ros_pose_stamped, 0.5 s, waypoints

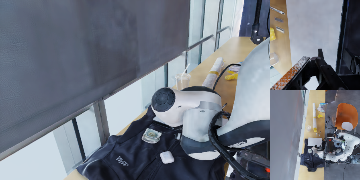R 554 14 54, 4 -69 -72, -4 72 -69, 41. Camera 338 604 514, 58 -71 -41, -79 -60 -7
pose: {position: {x: 0.5537, y: 0.0136, z: 0.0540}, orientation: {x: -0.025, y: 0.927, z: -0.374, w: 0.012}}
gripper: {position: 0.0407}

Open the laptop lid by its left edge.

pose: {position: {x: 0.5537, y: -0.0014, z: 0.0458}, orientation: {x: -0.019, y: 0.924, z: -0.383, w: 0.008}}
gripper: {position: 0.0396}
